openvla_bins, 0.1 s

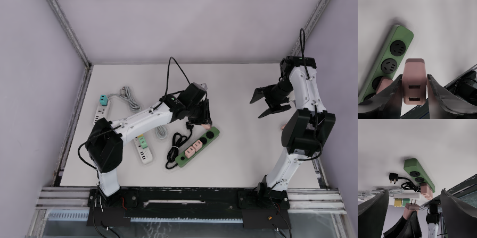R 333 -44 901, -18 51 84, 33 84 -43, 66. L 114 10 898, 57 9 82, 82 -3 -57, 26. Camera 945, -3 -49 -87

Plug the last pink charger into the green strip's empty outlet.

134 129 129 129 129 125 203 128 130 128 129 127 133 0
